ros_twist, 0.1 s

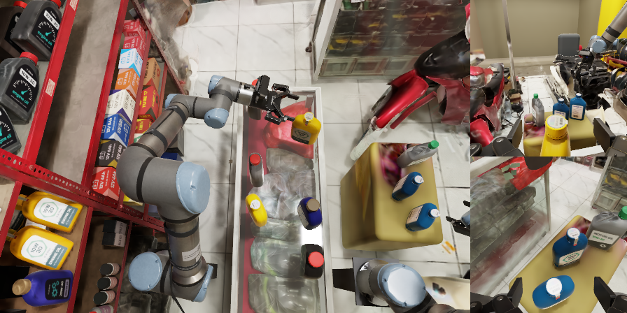R 256 -672 54, 49 41 -77, 64 -77 -1, 88. L 573 -98 239, -19 -95 -24, -98 19 1, 88. Camera 20 2 1246, 34 11 -93, 5 -99 -10

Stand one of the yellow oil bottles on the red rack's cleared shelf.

right_twist: {linear: {x: 0.000, y: 0.000, z: 0.000}, angular: {x: 0.00, y: 0.00, z: 0.00}}
right_gripper: {position: 0.087}
left_twist: {linear: {x: -0.008, y: -0.015, z: -0.049}, angular: {x: 0.00, y: 0.00, z: 0.00}}
left_gripper: {position: 0.088}
